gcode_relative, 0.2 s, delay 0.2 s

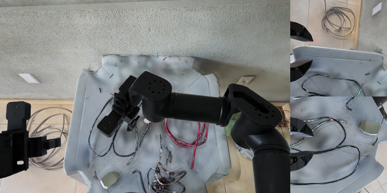R 363 88 100, -17 11 -98, 53 85 0, 34. L 282 332 168, 29 -1 -96, 8 -100 3, 44. Camera 156 17 848, 40 -1 -91, 0 -100 1

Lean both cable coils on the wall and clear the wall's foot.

T1 G91 G1 X4.6 Y4.8 Z-3.4 A-0.3 B-0.4 C0.9 S35.8
T2 G91 G1 X4.1 Y5.2 Z1.1 A0.4 B-0.7 C-1.0 S36.1
